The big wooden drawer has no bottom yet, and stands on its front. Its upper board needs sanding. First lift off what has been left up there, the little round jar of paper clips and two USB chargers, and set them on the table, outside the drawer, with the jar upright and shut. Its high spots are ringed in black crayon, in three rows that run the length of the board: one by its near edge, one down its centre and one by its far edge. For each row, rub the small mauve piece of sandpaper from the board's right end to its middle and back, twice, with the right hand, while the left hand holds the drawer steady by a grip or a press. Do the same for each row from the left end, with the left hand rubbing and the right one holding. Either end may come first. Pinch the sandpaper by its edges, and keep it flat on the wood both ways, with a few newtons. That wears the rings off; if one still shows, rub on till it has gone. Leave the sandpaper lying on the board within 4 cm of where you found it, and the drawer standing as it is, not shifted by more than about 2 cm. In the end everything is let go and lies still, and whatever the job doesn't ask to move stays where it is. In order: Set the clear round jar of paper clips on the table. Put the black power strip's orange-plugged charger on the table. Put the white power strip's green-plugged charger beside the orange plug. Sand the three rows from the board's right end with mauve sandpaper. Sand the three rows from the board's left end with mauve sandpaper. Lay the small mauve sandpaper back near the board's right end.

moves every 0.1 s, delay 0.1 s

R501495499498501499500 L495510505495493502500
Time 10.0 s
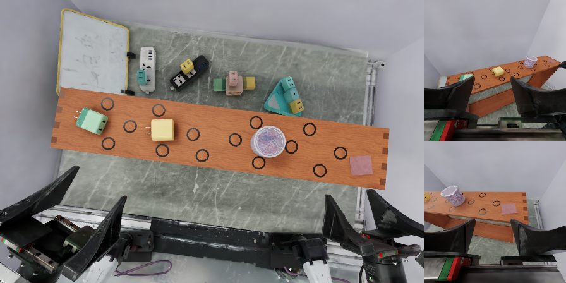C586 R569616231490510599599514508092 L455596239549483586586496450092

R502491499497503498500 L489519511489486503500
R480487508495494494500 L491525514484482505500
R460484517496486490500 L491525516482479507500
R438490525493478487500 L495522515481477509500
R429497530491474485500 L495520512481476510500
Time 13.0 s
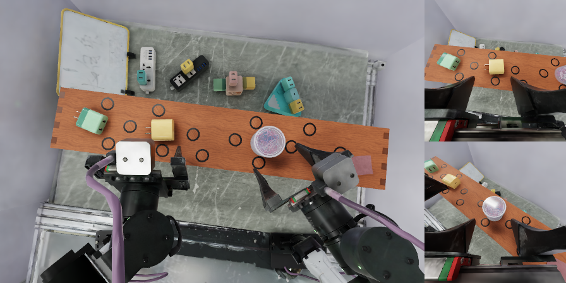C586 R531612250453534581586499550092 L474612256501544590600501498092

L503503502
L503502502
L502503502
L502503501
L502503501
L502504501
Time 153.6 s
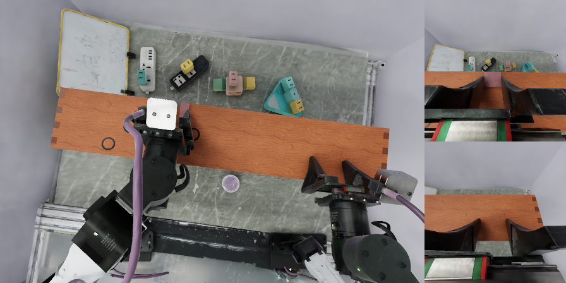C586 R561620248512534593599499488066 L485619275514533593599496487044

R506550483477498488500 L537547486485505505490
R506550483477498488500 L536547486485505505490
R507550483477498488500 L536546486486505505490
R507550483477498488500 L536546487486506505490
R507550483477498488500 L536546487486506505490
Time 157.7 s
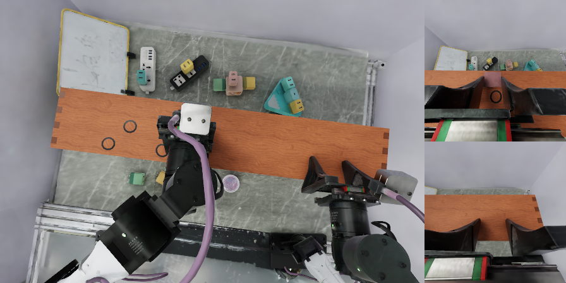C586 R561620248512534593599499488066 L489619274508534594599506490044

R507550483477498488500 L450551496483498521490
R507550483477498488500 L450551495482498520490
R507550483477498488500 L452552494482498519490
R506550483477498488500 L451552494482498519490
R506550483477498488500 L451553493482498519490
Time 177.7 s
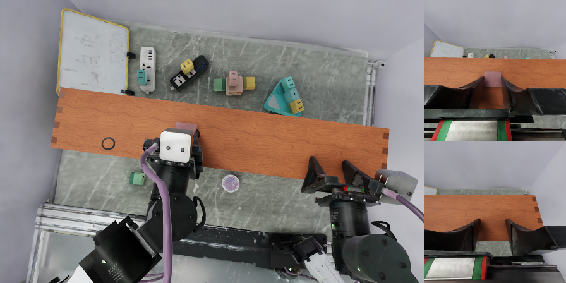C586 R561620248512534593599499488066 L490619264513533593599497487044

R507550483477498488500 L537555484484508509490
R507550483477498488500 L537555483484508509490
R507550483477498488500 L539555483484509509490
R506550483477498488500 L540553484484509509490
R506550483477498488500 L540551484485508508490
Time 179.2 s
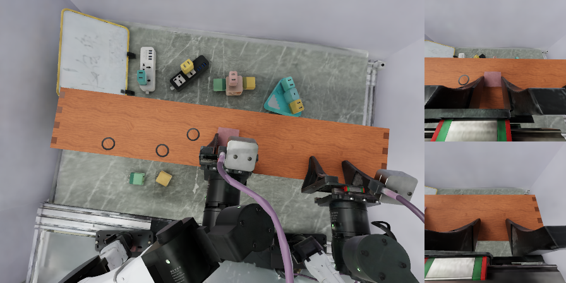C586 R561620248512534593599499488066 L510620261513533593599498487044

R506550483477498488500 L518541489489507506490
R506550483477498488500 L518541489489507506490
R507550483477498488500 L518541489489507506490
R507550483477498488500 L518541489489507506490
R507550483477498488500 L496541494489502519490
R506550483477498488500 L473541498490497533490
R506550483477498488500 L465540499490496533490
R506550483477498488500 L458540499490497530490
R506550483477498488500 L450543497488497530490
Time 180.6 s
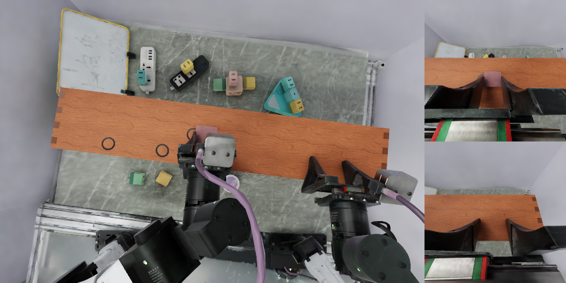C586 R561620248512534593599499488066 L496620262506534594599507491044

R506550483477498488500 L452555494483500527490
R506550483477498488500 L452555494482500526490
R506550483477498488500 L453555494482500526490
R506550483477498488500 L448555495482499526490
R507550483477498488500 L447551496483498524490
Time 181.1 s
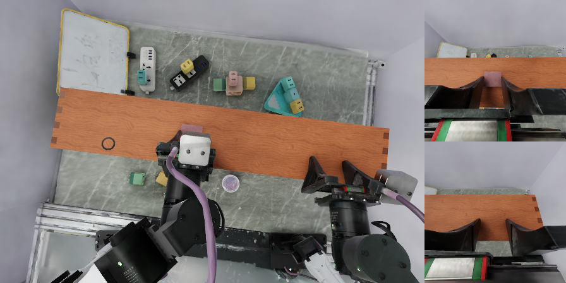C586 R561620248512534593599499488066 L489619263509534594599505489044

R507550483477498488500 L449547496485499522490
R507550483477498488500 L449547496484499522490
R506550483477498488500 L453547495484500520490
R506550483477498488500 L456548494484501519490
R506550483477498488500 L457548493483501518490
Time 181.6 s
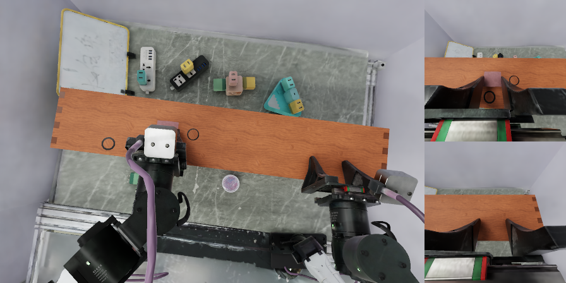C586 R561620248512534593599499488066 L477620265506535594599506491044

R506550483477498488500 L456549493483501517490
R507550483477498488500 L456549493482501517490
R507550483477498488500 L458550492482501516490
R507550483477498488500 L458550491482501516490
R506550483477498488500 L458551491481501515490
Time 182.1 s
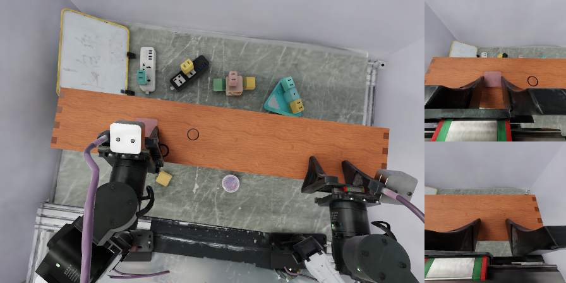C586 R561620248512534593599499488066 L465620267506535593599506492044

R506550483477498488500 L458552491481501515490
R506550483477498488500 L459552491481501514490
R506550483477498488500 L461552491480501513490
R506550483477498488500 L459553491480500513490
R506550483477498488500 L457554491480499512490
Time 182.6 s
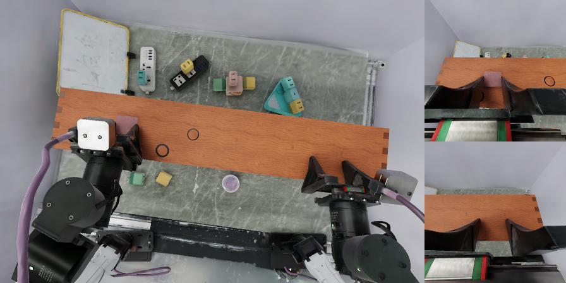C586 R561620248512534593599499488066 L454620269507535593599504491044

R507550483477498488500 L458555490480499512490
R507550483477498488500 L458555490479499511490
R507550483477498488500 L463554490479501510490
R506550483477498488500 L464555490479501508490
R506550483477498488500 L465555490479501507490
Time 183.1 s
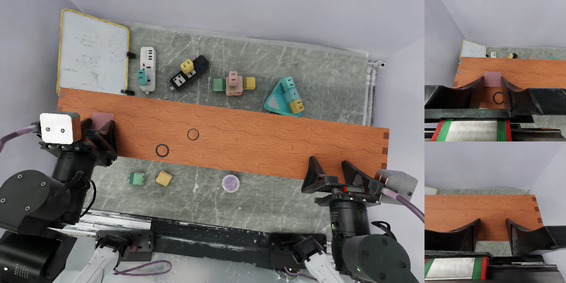C586 R561620248512534593599499488066 L442620270505536593600504493044

R506550483477498488500 L465555490479501506490
R507550483477498488500 L466555490479501506490
R507550483477498488500 L466554490479501505490
R506550483477498488500 L466554490479501504490
R506550483477498488500 L466554490479501503490
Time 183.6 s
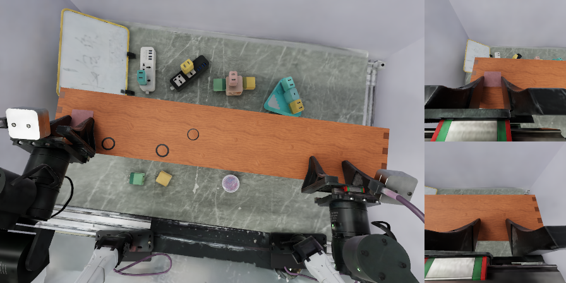C586 R561620248512534593599499488066 L431620272506536593600503493044

R506550483477498488500 L475554490479501504490
R507550483477498488500 L483554489479500504490
R506550483477498488500 L489553489479500505490
R506550483477498488500 L489553489480499505490
R506550483477498488500 L489553489479499505490
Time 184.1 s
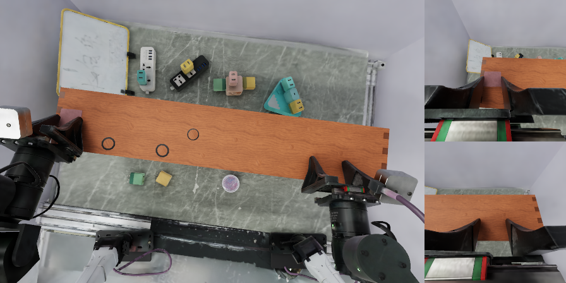C586 R561620248512534593599499488066 L427620272508536593600503491044

R507550483477498488500 L489553489479499504490
R507550483477498488500 L489554489479499504490
R507550483477498488500 L489553488479498504490
R506550483477498488500 L489553488480498504490
R506550483477498488500 L489554489479498505490
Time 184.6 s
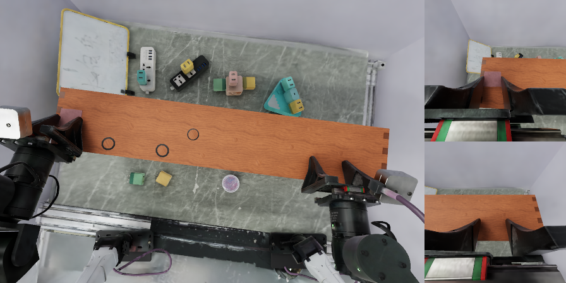C586 R561620248512534593599499488066 L427620272508536593600502490044

R506550483477498488500 L507554487478503497490
R506550483477498488500 L525554485477508489490
R507550483477498488500 L533554484477509489490
R507550483477498488500 L537554483477508491490
R507550483477498488500 L543554483477508492490
R506550483477498488500 L546555482477507494490
R506550483477498488500 L543555482478506496490
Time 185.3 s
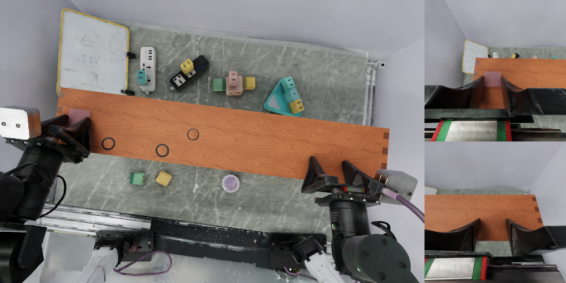C586 R561620248512534593599499488066 L434620272512536593599500487044

R506550483477498488500 L540555482478505497490
R506550483477498488500 L538554482478504498490
R506550483477498488500 L537554483479503499490
R507550483477498488500 L537554483479503500490
R507550483477498488500 L537554484479503501490
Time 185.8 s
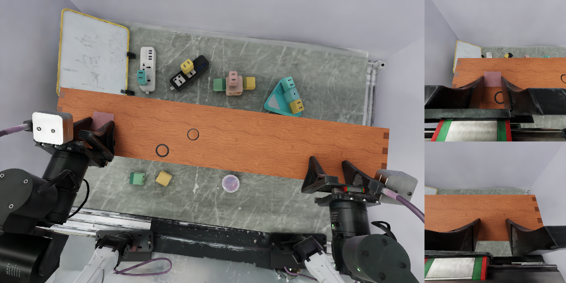C586 R561620248512534593599499488066 L447620270514535592599499485044

R507550483477498488500 L536553485480502501490
R506550483477498488500 L535551485481502502490
R506550483477498488500 L536549485481503502490
R506550483477498488500 L537549486482503503490
R506550483477498488500 L537549487482504504490
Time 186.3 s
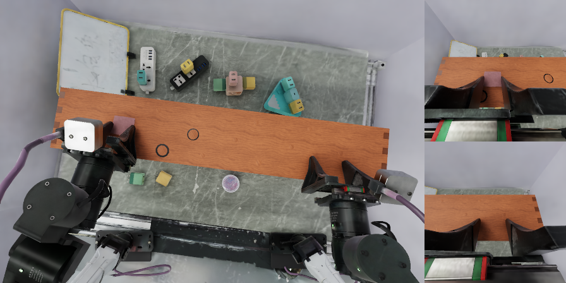C586 R561620248512534593599499488066 L457620268514535593599498486044

R506550483477498488500 L536548486482504504490
R507550483477498488500 L538548486483504504490
R507550483477498488500 L538548486483504504490
R507550483477498488500 L539547486484504504490
R506550483477498488500 L537545487484504505490
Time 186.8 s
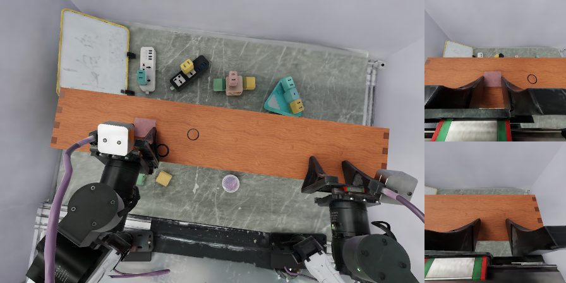C586 R561620248512534593599499488066 L468620266513534593599499486044

R506550483477498488500 L537544488485504504490
R506550483477498488500 L538544488485504504490
R506550483477498488500 L538545487485505504490
R506550483477498488500 L539545487485505504490
R507550483477498488500 L540550486484506506490
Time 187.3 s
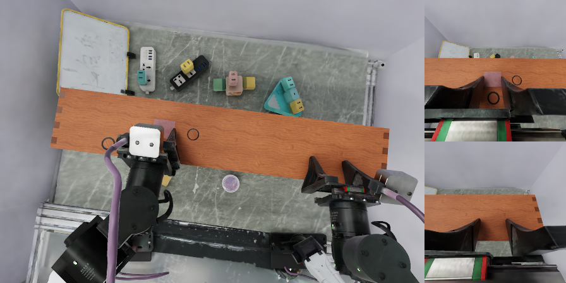C586 R561620248512534593599499488066 L478620265512534593599500487044

R507550483477498488500 L541554484483507507490
R507550483477498488500 L541556484482507507490
R506550483477498488500 L542557483482507507490
R506550483477498488500 L541556483483507508490
R506550483477498488500 L539555483483508510490
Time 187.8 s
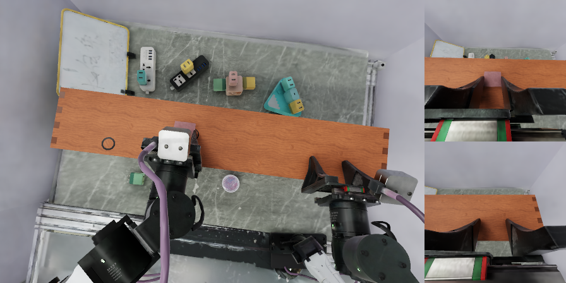C586 R561620248512534593599499488066 L489620264513533593599497488044

R506550483477498488500 L538555483483508510490
R506550483477498488500 L539555483484508510490
R506550483477498488500 L539555483484508510490
R507550483477498488500 L540554483484508509490
R507550483477498488500 L539548485486508507490
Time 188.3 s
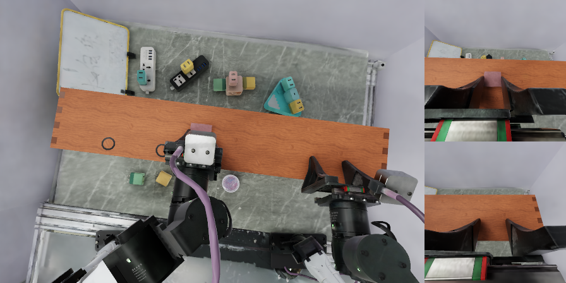C586 R561620248512534593599499488066 L497619263511533594599499489044

R507550483477498488500 L538543486487507506490
R506550483477498488500 L537542486488506506490
R506550483477498488500 L537540487488506505490
R506550483477498488500 L538541487489507505490
R506550483477498488500 L537541487489508505490
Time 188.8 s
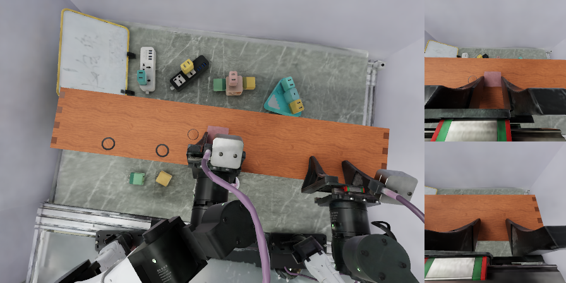C586 R561620248512534593599499488066 L506620261512533594599499488044

R507550483477498488500 L531541488489508505490
R507550483477498488500 L526541489488507505490
R507550483477498488500 L521541489488507506490
R506550483477498488500 L519541489488507506490
R506550483477498488500 L518541489489507506490
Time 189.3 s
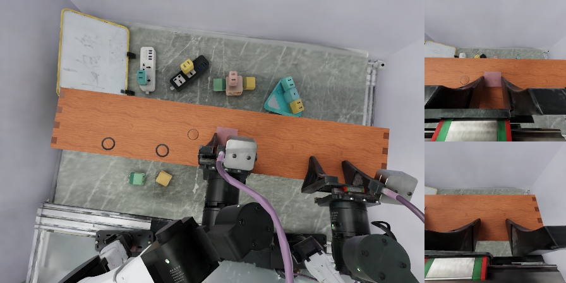C586 R561620248512534593599499488066 L509620261512533593599499488044

R506550483477498488500 L518541489489507506490
R506550483477498488500 L518541489489507506490
R506550483477498488500 L518541489489507506490
R506550483477498488500 L498541493489503519490
R507550483477498488500 L477541497490498532490
R507550483477498488500 L469540497490498532490
R507550483477498488500 L462540498489498529490
R506550483477498488500 L454544496488499529490
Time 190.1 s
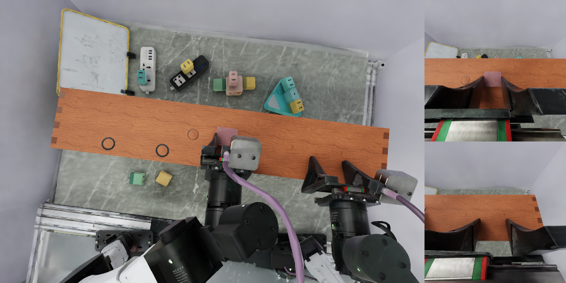C586 R561620248512534593599499488066 L509620261511534594599503488044

R506550483477498488500 L444548496486498530490
R506550483477498488500 L437551496484498531490
R506550483477498488500 L438553496483498531490
R507550483477498488500 L445554495483499529490
R507550483477498488500 L450554494483500528490
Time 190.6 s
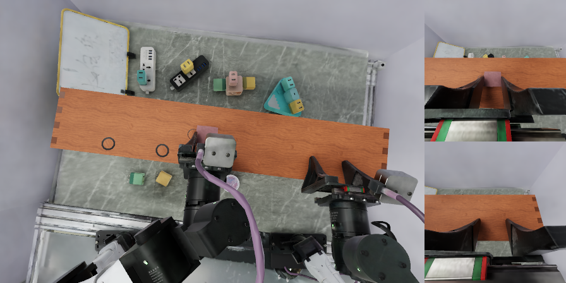C586 R561620248512534593599499488066 L497620262507534594599506491044

R507550483477498488500 L452555494483500527490
R506550483477498488500 L452555494482500527490
R506550483477498488500 L452555494482500526490
R506550483477498488500 L450555495482500526490
R506550483477498488500 L448551496483499523490
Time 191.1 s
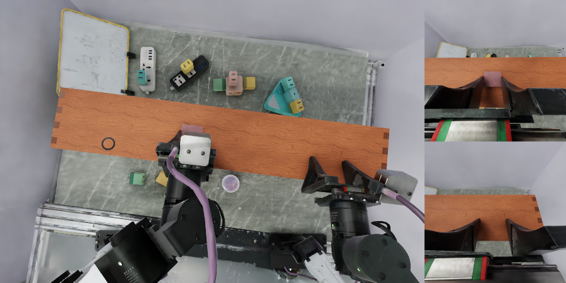C586 R561620248512534593599499488066 L490619263509534594599505488044

R506550483477498488500 L448546497485499522490
R506550483477498488500 L449547496484499521490
R507550483477498488500 L452548495484500520490
R507550483477498488500 L457547493484501519490
R507550483477498488500 L456548493484501518490
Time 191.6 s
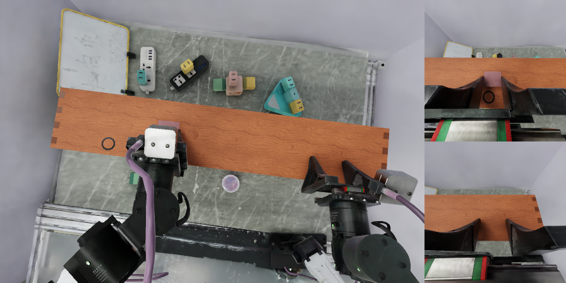C586 R561620248512534593599499488066 L477620265507535594599506491044

R506550483477498488500 L456549493483500518490
R506550483477498488500 L456549493483500517490
R506550483477498488500 L457550493482501517490
R506550483477498488500 L458551492482501516490
R507550483477498488500 L458551491481501515490
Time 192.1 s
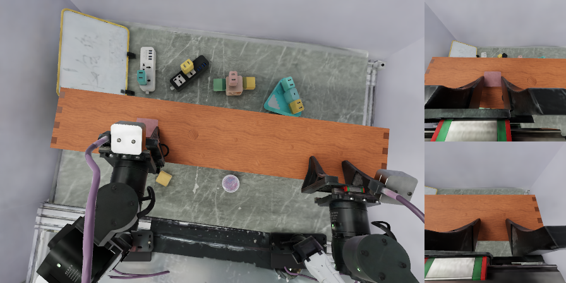C586 R561620248512534593599499488066 L465620267506535594599506492044

R507550483477498488500 L459552491481501515490
R507550483477498488500 L460552491480501514490
R506550483477498488500 L460553491480501513490
R506550483477498488500 L461553491480501512490
R506550483477498488500 L460554490480501512490
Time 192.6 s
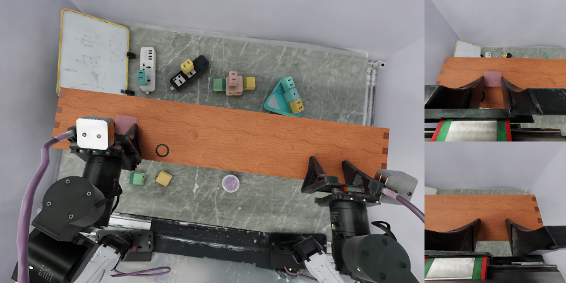C586 R561620248512534593599499488066 L455620268507535593599504491044

R506550483477498488500 L458554490479500512490
R506550483477498488500 L458555490479500511490
R506550483477498488500 L463554490479501510490
R507550483477498488500 L464555490479501508490
R507550483477498488500 L465555490479501508490
